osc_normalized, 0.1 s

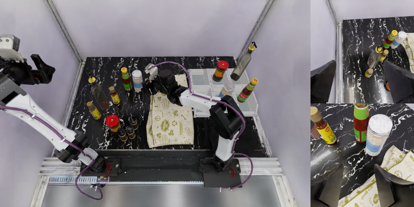R 389 75 176, 57 75 -34, 80 -60 1, 57. L 249 439 475, 95 -9 -30, -9 -100 1, 86. Camera -189 13 951, 51 1 -86, 0 -100 -1

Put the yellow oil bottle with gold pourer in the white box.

[-0.019, 0.089, -0.016, -0.001, 0.002, 0.034, -0.30, 0.000, 0.000, 0.000, 0.000, 0.000, 0.000, -1.00]
